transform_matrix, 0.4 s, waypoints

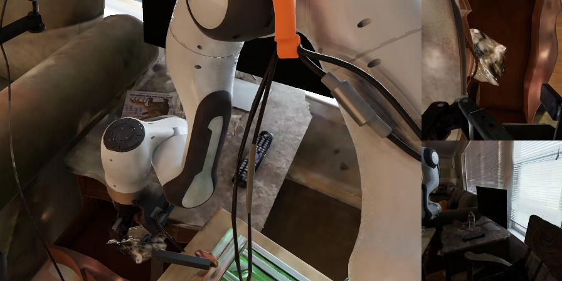R 485 -55 20, 6 -7 -100, -19 98 -8, 68. Camera 118 309 875, 32 -60 -73, -82 -56 10
matrix: -0.981 -0.186 0.059 0.485 -0.190 0.979 -0.072 -0.055 -0.044 -0.082 -0.996 0.020; gripper: 0.068

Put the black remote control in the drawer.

matrix: -0.935 0.351 0.052 0.457 0.351 0.936 -0.021 -0.111 -0.056 -0.001 -0.998 0.072; gripper: 0.073
